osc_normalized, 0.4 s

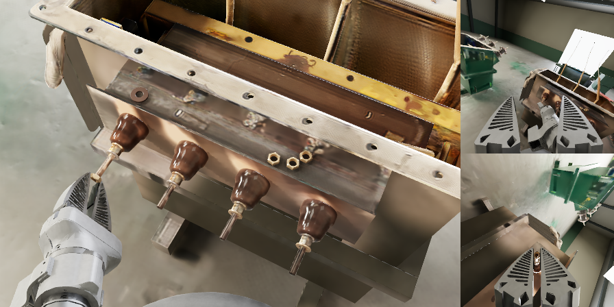R 527 202 763, 84 21 -50, 25 66 71, 16. L 353 263 976, 93 0 -37, 13 -94 32, 119. Camera 246 -39 1433, 47 5 -88, 10 -100 0

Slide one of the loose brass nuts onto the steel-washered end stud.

[0.016, -0.002, -0.004, 0.000, -0.001, 0.001, 0.81, 0.000, 0.000, 0.000, 0.000, 0.000, 0.000, -0.99]
